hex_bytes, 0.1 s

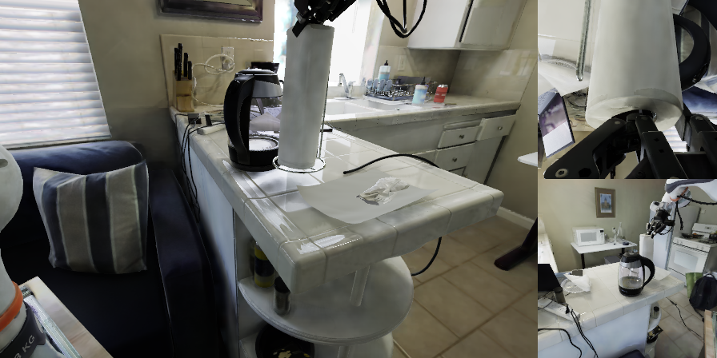R 67 -46 579, -42 77 48, -79 -5 -62, 26. Camera 279, 1 42 91, 100 -2 0

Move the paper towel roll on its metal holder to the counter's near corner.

8177C97EB83A7FB83CFFF
